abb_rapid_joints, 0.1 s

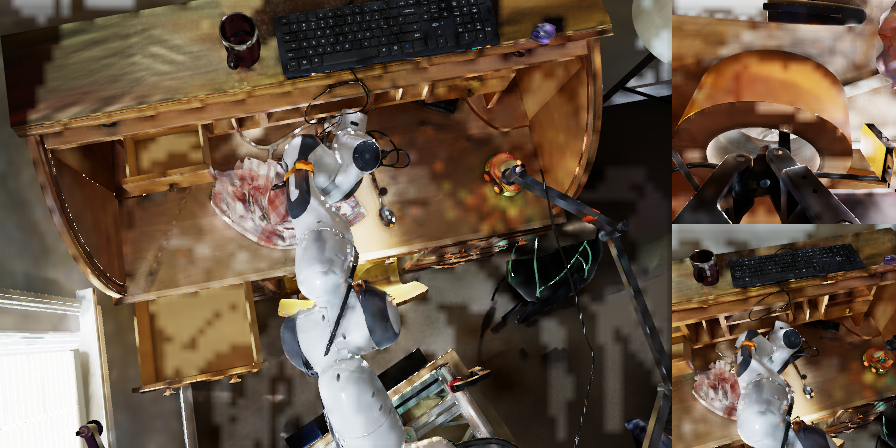R joints -5 58 -24 -77 69 153 -69, 775 -315 39, 55 -2 -83, 3 100 0, 55. Camera 291 -42 1385, 19 -12 -98, -54 -84 0
MoveAbsJ [-5.0,58.0,-23.5,-77.5,68.9,153.3,-69.3], vmax, fine, tool0;
g_MoveTo 55.1;

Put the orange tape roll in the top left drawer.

MoveAbsJ [-4.9,58.0,-23.5,-77.6,68.9,153.5,-69.4], vmax, fine, tool0;
g_MoveTo 54.9;
